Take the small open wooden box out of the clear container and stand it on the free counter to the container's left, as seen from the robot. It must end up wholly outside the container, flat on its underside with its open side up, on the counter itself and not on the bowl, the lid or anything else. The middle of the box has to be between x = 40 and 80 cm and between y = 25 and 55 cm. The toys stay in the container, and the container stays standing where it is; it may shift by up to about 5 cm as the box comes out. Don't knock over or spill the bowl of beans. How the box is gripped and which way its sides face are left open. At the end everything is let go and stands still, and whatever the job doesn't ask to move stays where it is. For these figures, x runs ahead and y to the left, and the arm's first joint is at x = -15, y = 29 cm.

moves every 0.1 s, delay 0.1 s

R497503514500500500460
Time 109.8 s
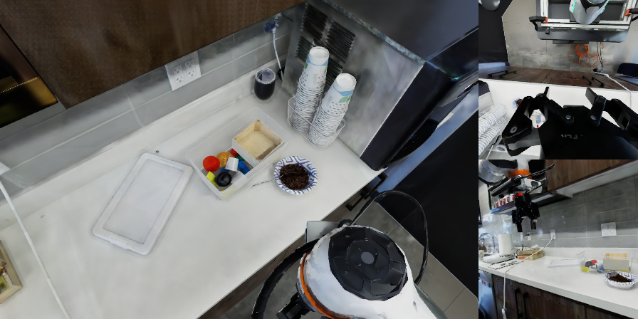C558 R531657266506600502422506438088e582582157

R494506529501499501460
R494506531501499501460
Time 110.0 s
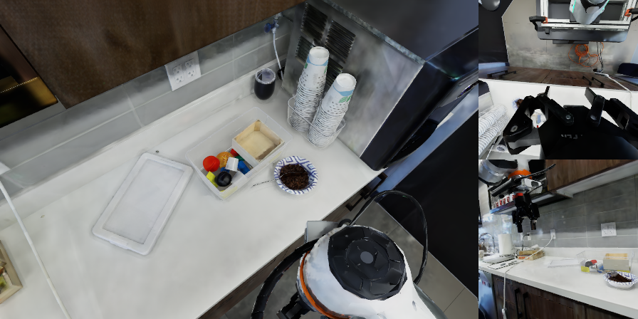C558 R531657266505600502422506438081e582581158

R493507540501499501469
R492508546501499501479
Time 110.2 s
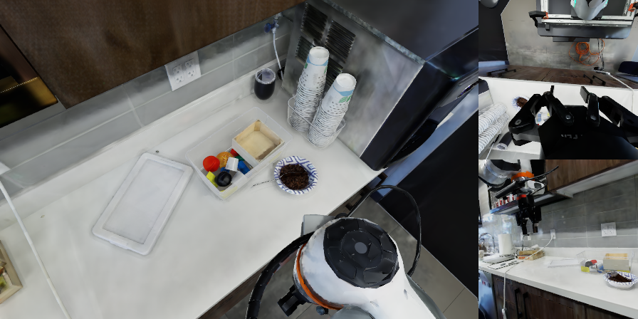C558 R530659270505600503421506438062e580580161

R491508552501498502488
R493506542
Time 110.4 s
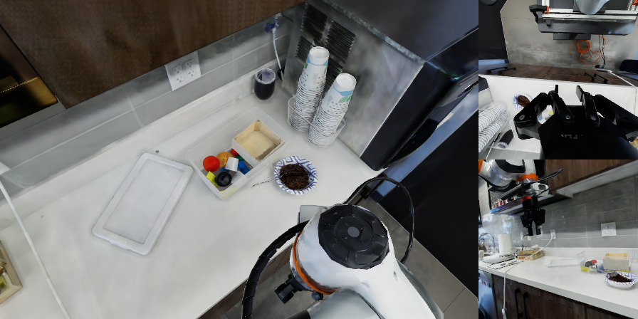C558 R529660275504600504421505438047e578578165

R492506544501498502500
R490506546501498502500
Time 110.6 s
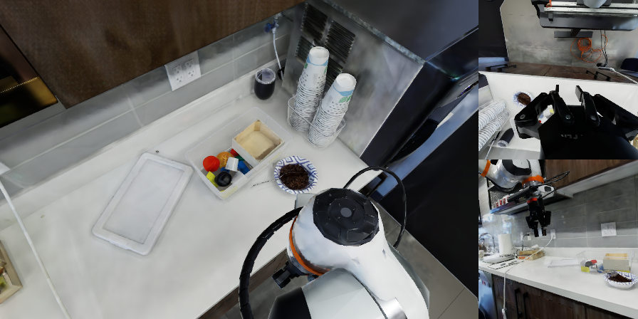C558 R528662281504600504422505438045e575576170

R487506550502498503500
R489504540501498503500
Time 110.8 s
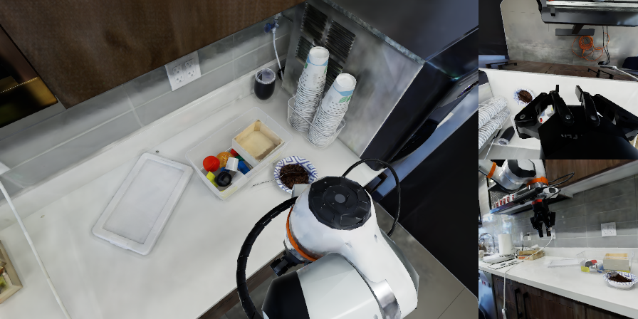C558 R528663287503600506422506438045e573575175

R487506541501498504500
R486506544501497504500
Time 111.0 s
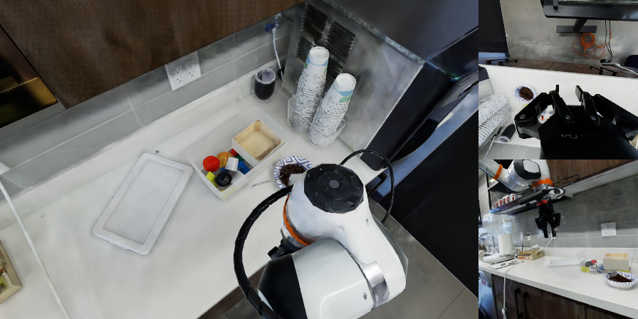C558 R527664293503600506422506437045e570575179

R485507550502497505500
R488505540501498504500
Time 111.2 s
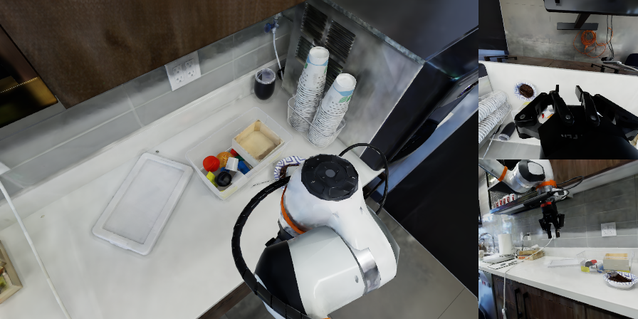C558 R525665298501600507423506437045e568574183

R488507542501498504500
R487507545502498504500
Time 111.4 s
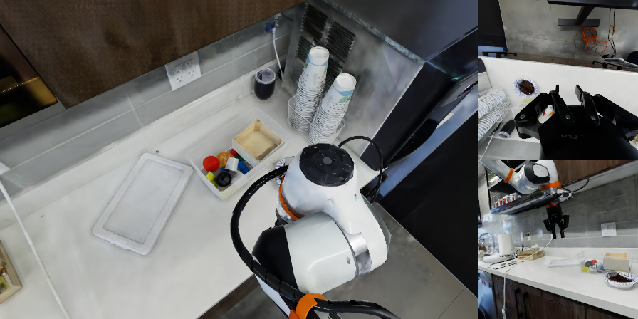C558 R524666304500600508423505436045e566574188

R485507550502497505500
R488506541502498504500
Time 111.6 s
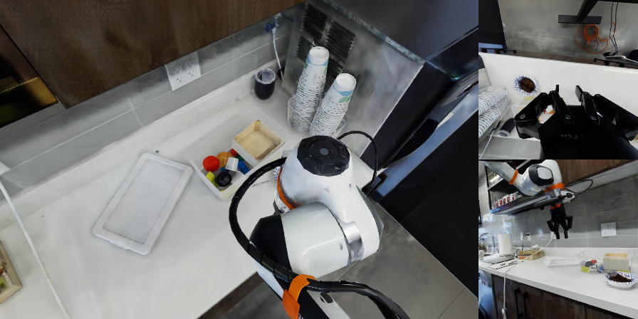C558 R523667309498600509424504436045e563574192

R488507543502497503500
R487507546502497504500
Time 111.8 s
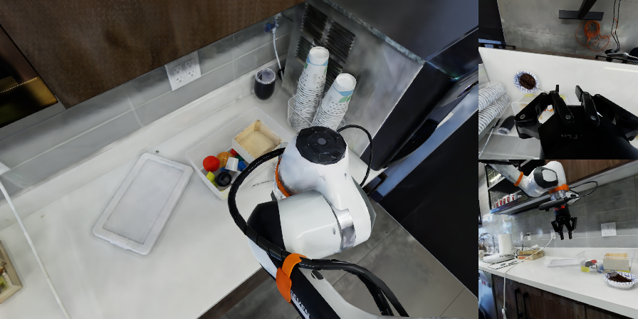C558 R522669314497599510424504435045e561575197

R485507551502497504500
R488505542502498503500
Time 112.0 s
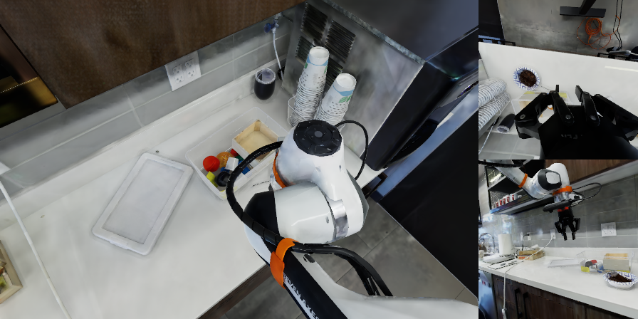C558 R520670320495599511425503434045e558575201

R489507544502498503500
R488508547503498504500
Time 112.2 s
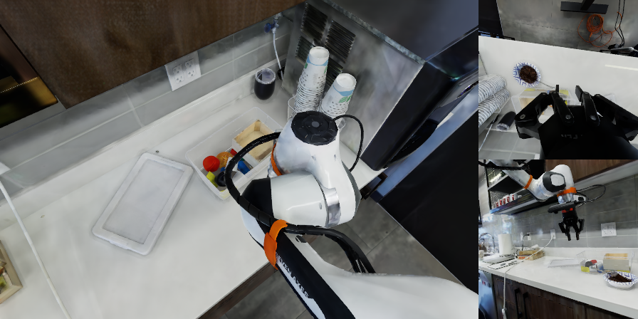C558 R519671325494599511425503434045e556577206

R487508552503497504500
R491506543502498503500
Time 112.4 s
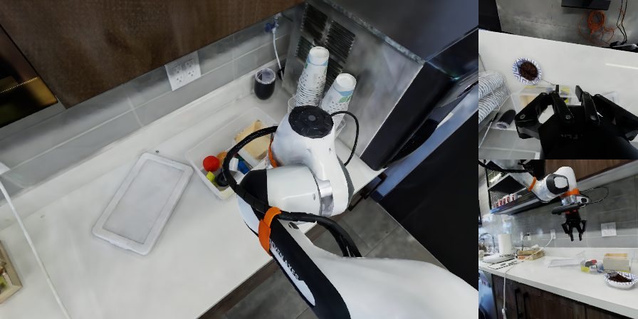C558 R517672330492599512425503433045e553578210

R491507545502498503500
R491508548503498503500
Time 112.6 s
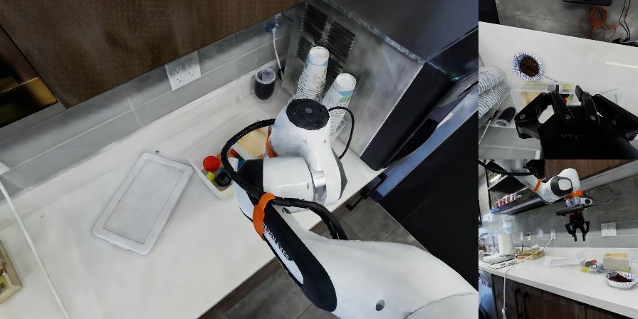C558 R516673336491599513426502433045e551580214

R490508554503498504500
R493507544503498503500
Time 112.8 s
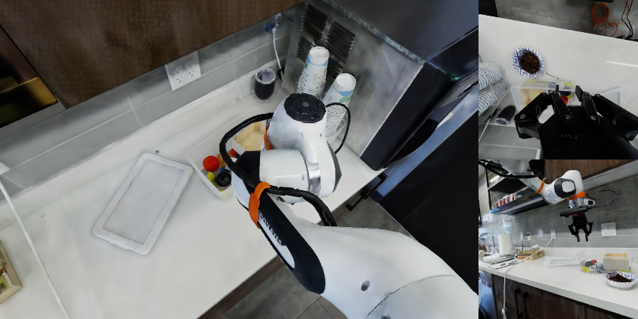C558 R515674341490599514426502432045e549582218

R492509546502498503500
R490510548502498503500
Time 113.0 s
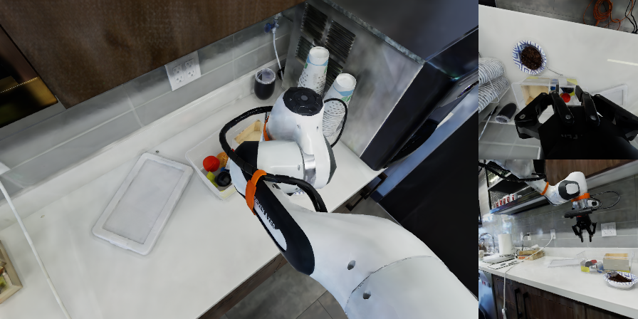C558 R514676347489598515427502432045e547584223

R487511553502498504500
R489509543502498503500
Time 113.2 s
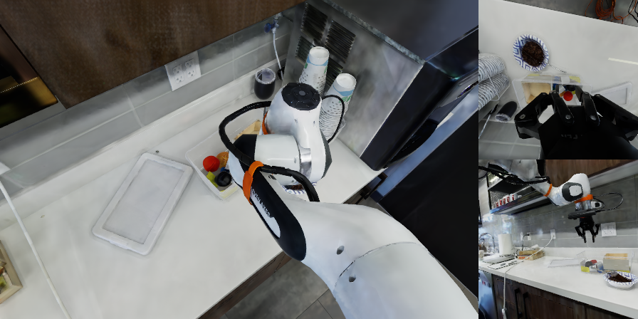C558 R513677352488598516427502432045e545587227

R489512543501498503500
R488514544501498503500
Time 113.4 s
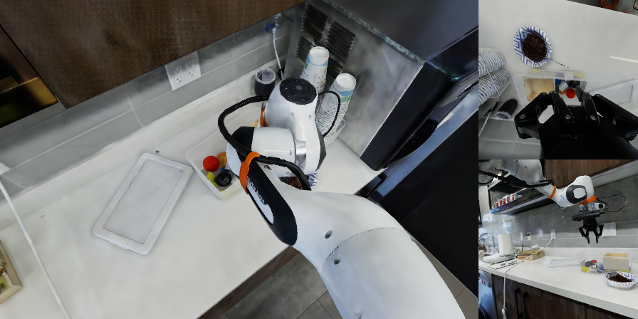C558 R512679358487598517427503432045e543591232

R487514545501497503500
R489512538500497503500
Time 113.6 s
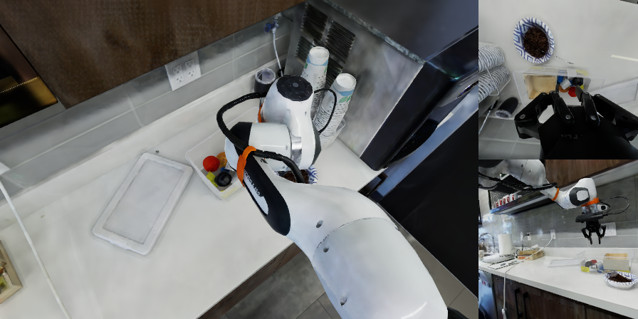C558 R511681364487597519427503432045e542594236

R490515532499498502500
R491515526498498502500
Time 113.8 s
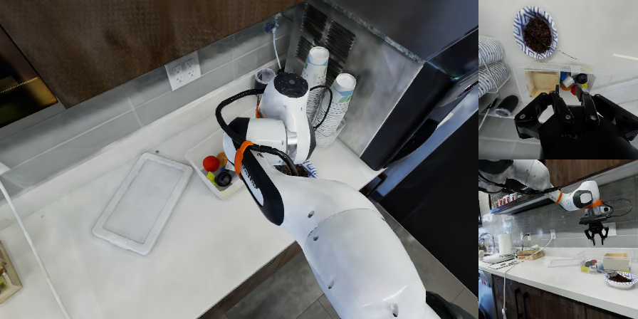C558 R509683369486597519428503431045e541598240

R491514522498498502500
R492512519498499503500
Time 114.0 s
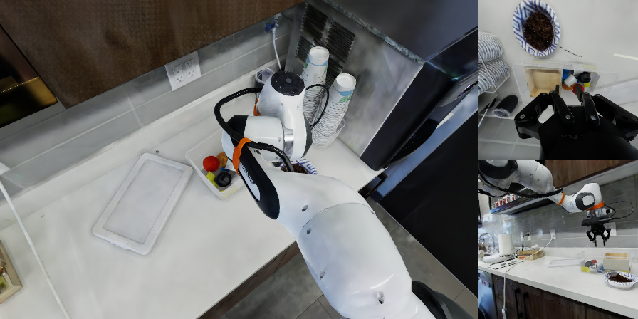C558 R509686372486597519428503431045e540602243

R493510516499499503500
R494508513499499502500
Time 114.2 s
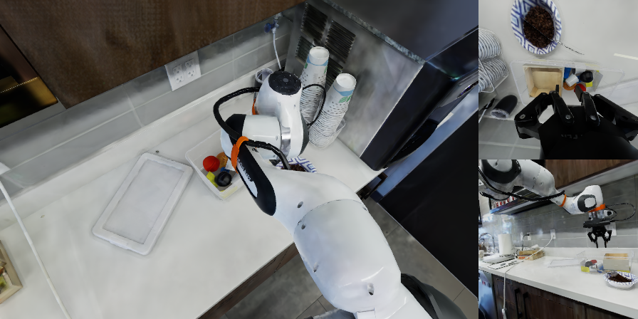C558 R508688374486597519428503431045e539605245

R495506511
R495505510498499502500
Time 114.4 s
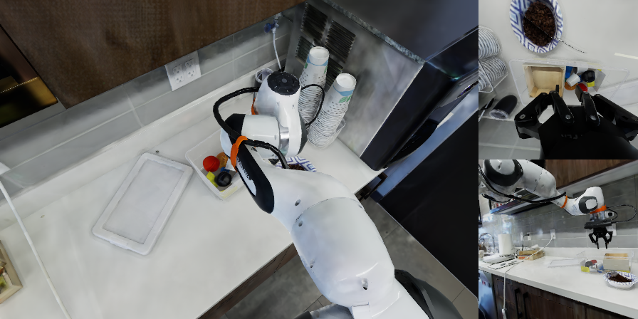C558 R507689376486597519428504431045e539607247

R495505509498499503500
R495505509498499503500
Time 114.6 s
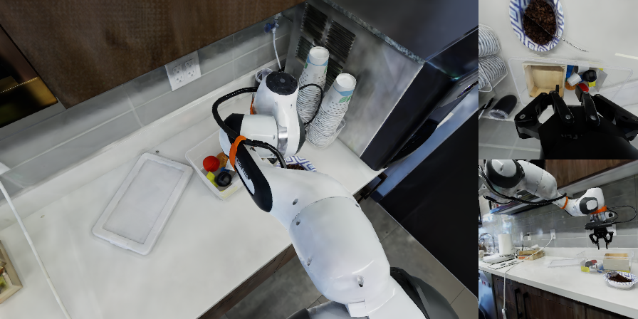C558 R507690377486597519428504431045e539608248

R496504507498499503500
R496502504498499502500
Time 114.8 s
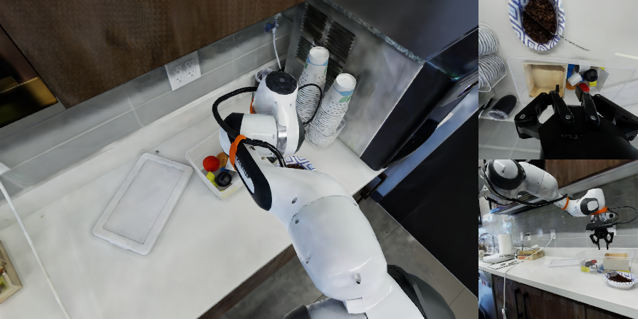C558 R507691378486597519428503431045e539610249

R497500503
R497499501
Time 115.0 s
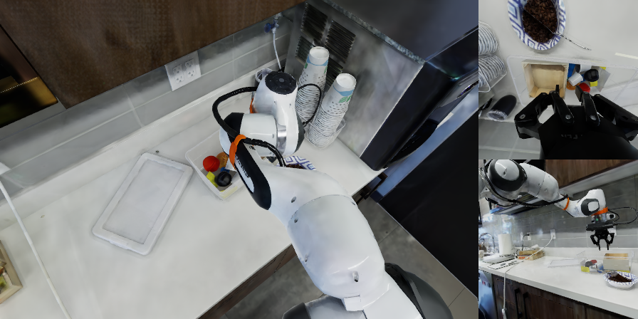C558 R507692379486597519428503431045e539610250

R497498501
R498498500
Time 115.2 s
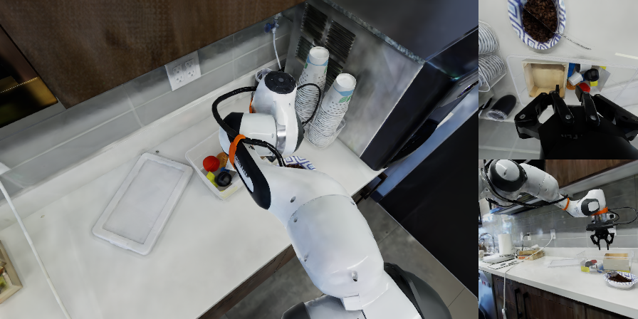C558 R506692379486597519428503431045e539611250

R498499501
hold
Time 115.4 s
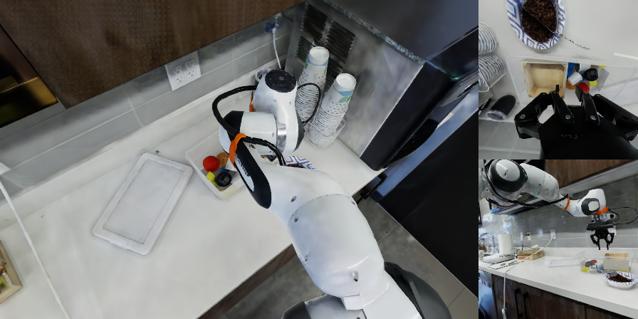C558 R506691379485597518428502431045e539611250

hold
hold
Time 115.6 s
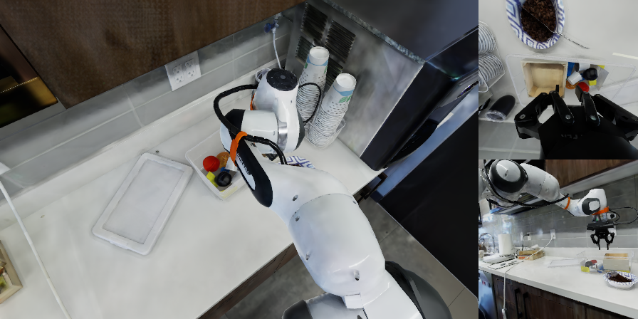C558 R506691379485597518428501430045e539612251

hold
hold
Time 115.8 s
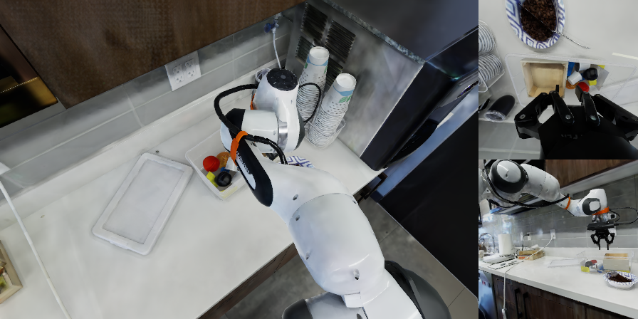C558 R506692379484597517428501430045e539612251

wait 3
R497514502
R495525505501500501500
R493534507
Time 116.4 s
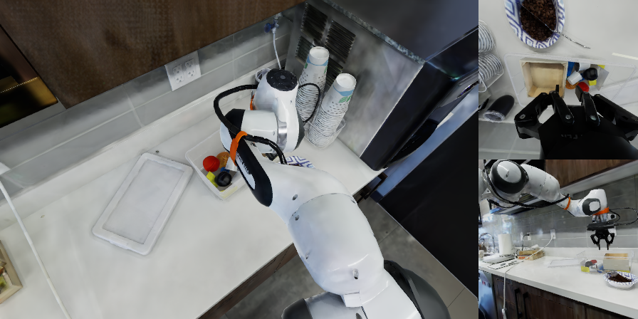C558 R505693379484597517429500430045e539613251

R494529509
R495526511
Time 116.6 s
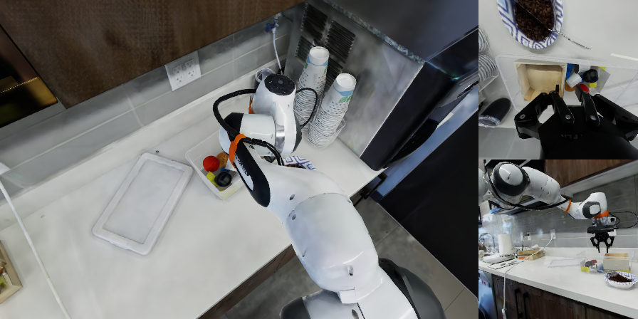C558 R504697379484597516429499430045e539614252

R496520512503501501500
R496517512503501501500
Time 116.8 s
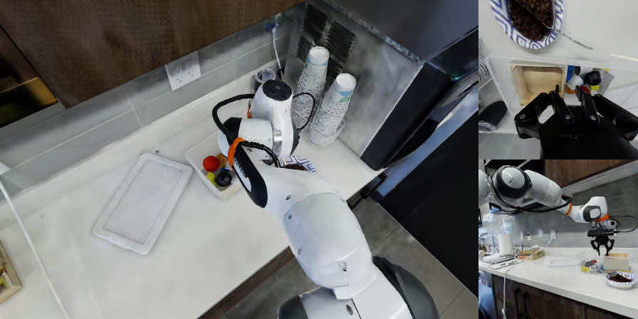C558 R504702379484597515429499430045e538616253

R497515512503501501500
R497513511503501500500
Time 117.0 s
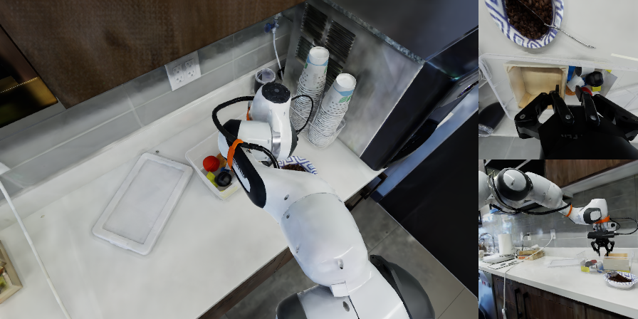C558 R503704380484597515429499430045e538618254

R497512510503501500500
R497510510503501501500
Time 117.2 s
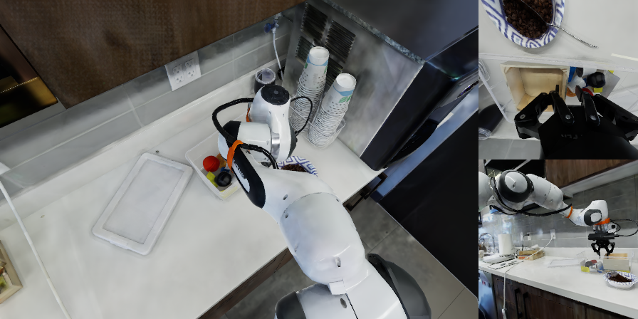C558 R503706380484597515429499430045e538619255

R497510510504501501500
R497510510504501501500
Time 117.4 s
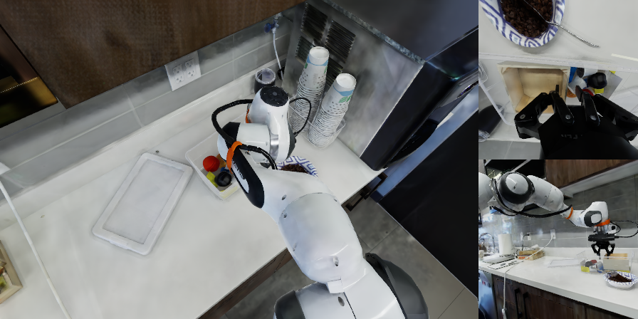C558 R503708380483597515429499430045e538621255

R498508509503501500500
R498505508503501500500
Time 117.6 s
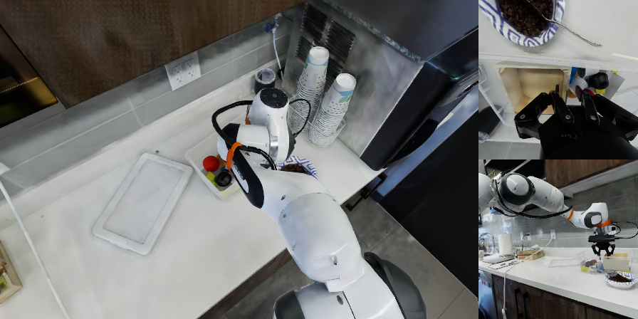C558 R503709381483597516429499430045e537621256

R498502508503501500500
R499501507503501500500
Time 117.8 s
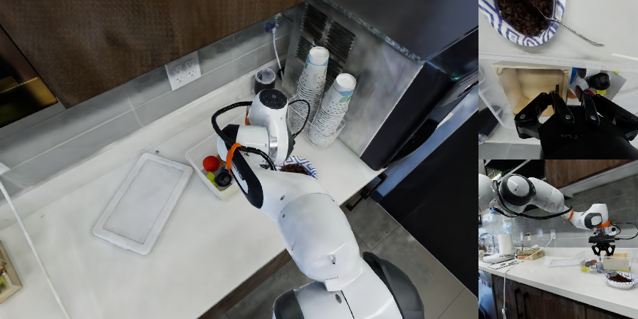C558 R502710381483597516429499430045e537622256

R499500506503501500500
R499501506503501500500
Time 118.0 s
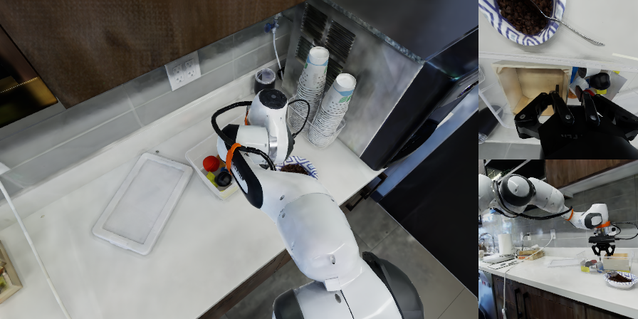C558 R502710381483597516429499430045e537622256

R499501505
R500501503
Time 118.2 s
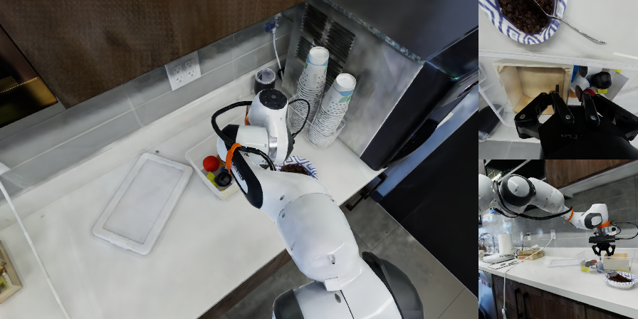C558 R502710382483597517429500430045e537622256

hold
hold
